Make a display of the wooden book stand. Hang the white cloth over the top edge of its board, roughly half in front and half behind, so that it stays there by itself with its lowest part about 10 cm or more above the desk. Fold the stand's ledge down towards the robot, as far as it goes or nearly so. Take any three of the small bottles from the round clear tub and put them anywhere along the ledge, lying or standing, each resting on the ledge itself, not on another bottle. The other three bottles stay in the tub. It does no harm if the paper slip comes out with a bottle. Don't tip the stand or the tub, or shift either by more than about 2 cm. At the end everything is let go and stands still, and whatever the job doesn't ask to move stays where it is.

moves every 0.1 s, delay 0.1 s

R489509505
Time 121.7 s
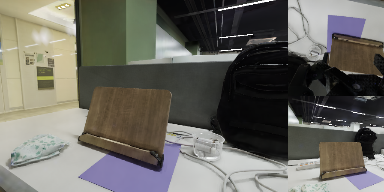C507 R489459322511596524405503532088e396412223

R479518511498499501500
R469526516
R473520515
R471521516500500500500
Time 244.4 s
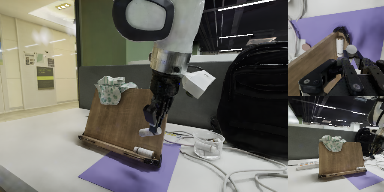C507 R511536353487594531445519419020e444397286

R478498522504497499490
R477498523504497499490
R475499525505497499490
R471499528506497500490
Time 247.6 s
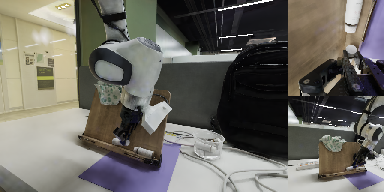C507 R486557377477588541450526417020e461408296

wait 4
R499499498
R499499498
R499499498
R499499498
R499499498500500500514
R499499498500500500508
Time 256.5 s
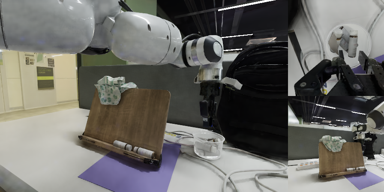C507 R568546389496599485433486427036e476462329

R484528486499499506500e533484457
R484526486499498505500e529487462
R486525486498498504500e527487464
R487524485498498504500e526487465
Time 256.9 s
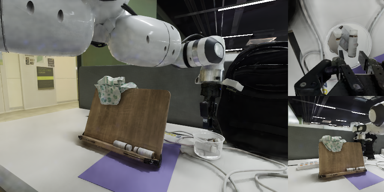C507 R568547389494599486433485428036e478460326

R489521486498499503500e526487465
R493515489e526487465
R496509491e526486465
R497508492e526486465
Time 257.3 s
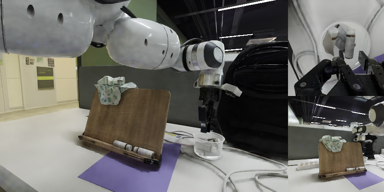C507 R565551388491598484434482427036e478460326

R498507491e526486465
R498508491e526486465
R498508491e526486465
R497508491e526486465
R497509491e526487465
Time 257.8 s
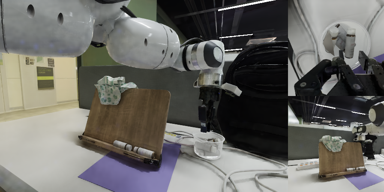C507 R565550388491598484435482426036e478460326

R496510490e526487465
R496511490e526488465
R495512490e526488465
R495512490e526488465
R495512490498501502500e494505508
R495512490498501502500e487511515
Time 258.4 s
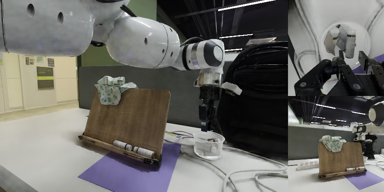C507 R566550388492598484435483426036e478460327

R494512492499501503500e483517520
R494511491499502503500e483523520
R495509491499503502500e484527517
R496508490498503502500e486531515
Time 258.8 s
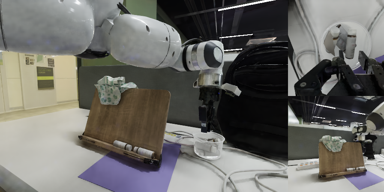C507 R565551388492598484436482425036e474466332

R496508490498503502500e489535512
R497509490498503502500e492539508
R499509490499503501500e496541503
R500509491e500542498
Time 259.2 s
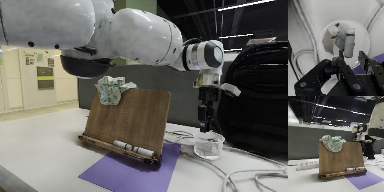C507 R565551388491598484435482426036e471475334

R500508492e505541493
R501506492e508539488
R501503493e512535484
R502501495e514528482
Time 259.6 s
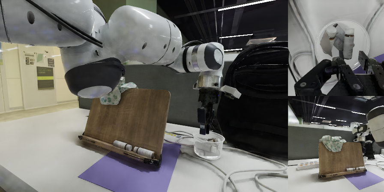C507 R564553387490598483434480427036e472485333

R503500495
R503500496
R502500497
hold
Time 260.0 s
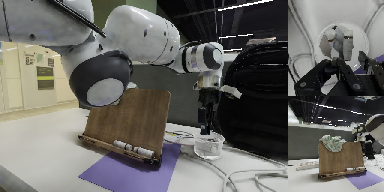C507 R565552386491598482433481428036e474490330

hold
R499502500
R498503500
R497504500
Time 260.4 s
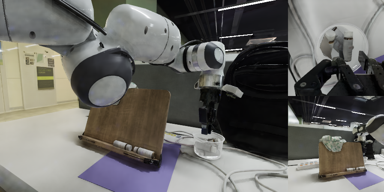C507 R565552386491598483433481428036e475490329

R497504500
R496504501
R496504501
R496504501
R496504501
R497503503e501497500
R497500510500498500500e505490498
R498496517500496500500e510480495
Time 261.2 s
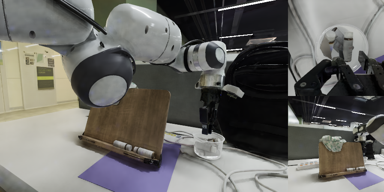C507 R566551386491598484433482428036e475490329

R496495523500495500500e515467492
R484504523498493504500e519456488
R468527522494492508500e520448484
R457547518490491510500e522442479
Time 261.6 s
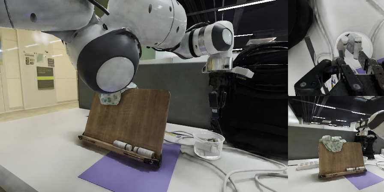C507 R577535388501600494430496428036e478483327

R452554516489491510500e523437473
R448550510489491510500e522431470
R443549494486494511500e516428472
R444555474484498512500e512431474
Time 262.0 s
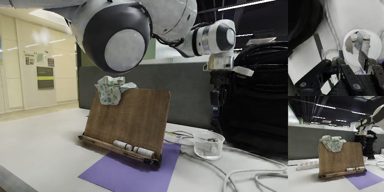C507 R579533395502600499433501426036e483473323

R445562463483500513500e509442477
R444567463484499514500e506456481
R442569469485498514500
R440568477486497514500
